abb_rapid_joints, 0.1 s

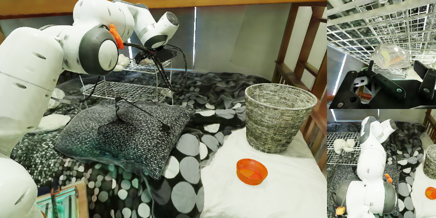R joints 37 42 7 -61 47 120 -92, 533 666 357, -21 74 -64, -93 -35 -11, 87. Camera 230 -347 621, 33 81 -49, 92 -40 -4
MoveAbsJ [37.2,42.5,6.6,-61.2,46.9,120.4,-92.3], vmax, fine, tool0;
g_MoveTo 87.4;

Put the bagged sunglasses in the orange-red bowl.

MoveAbsJ [38.5,44.9,6.5,-58.9,46.8,123.5,-91.8], vmax, fine, tool0;
g_MoveTo 87.8;
